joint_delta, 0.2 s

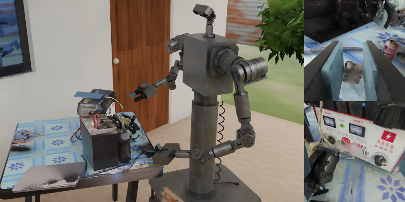R joints 72 -51 39 115 -66 -52 -85, 321 -388 195, 93 5 -38, 5 -100 0, 82. L joints -78 -84 123 -74 55 -22 -51, 394 134 60, 60 -76 -26, -77 -63 7, 16. Camera 943 1678 956, -32 -88 -34, -94 34 0

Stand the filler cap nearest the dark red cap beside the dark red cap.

R499499501500500501500501 L496484484533494477525495
